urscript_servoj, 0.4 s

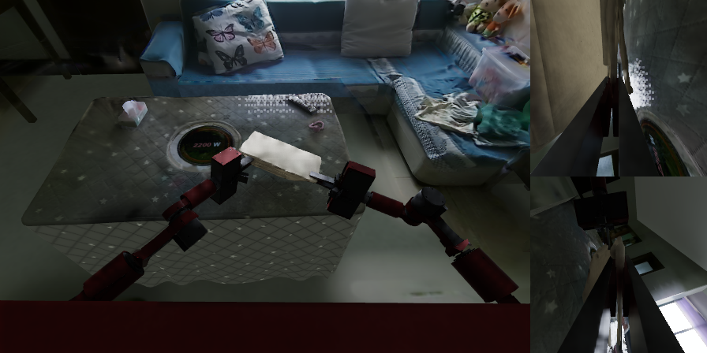R joints 128 -61 -131 -75 -39 -42 15, 552 -141 144, 38 92 11, 27 -22 94, 4. L joints -96 -92 138 -95 22 26 68, 632 53 124, 78 -59 -22, -14 18 -97, 3. Torso joints 470. Base. Head 0 52. Camera 94 0 722, 62 0 -78, 1 -100 0
servoj([2.2282, -1.0597, -2.2809, -1.3170, -0.6741, -0.7412, 0.2611]) # right
rq_move(244) # right
servoj([-1.6694, -1.5999, 2.4011, -1.6654, 0.3855, 0.4469, 1.1797]) # left
rq_move(248) # left
set_torso([0.470])
set_base([0.000, 0.000, 0.0000])
set_head([0.0000, 0.9053])

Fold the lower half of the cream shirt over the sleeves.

servoj([2.4376, -1.0933, -2.3598, -1.0521, -0.6738, -0.8400, 0.4573]) # right
rq_move(255) # right
servoj([-1.9540, -1.6381, 2.4390, -1.3222, 0.1199, 0.4301, 1.1072]) # left
rq_move(255) # left
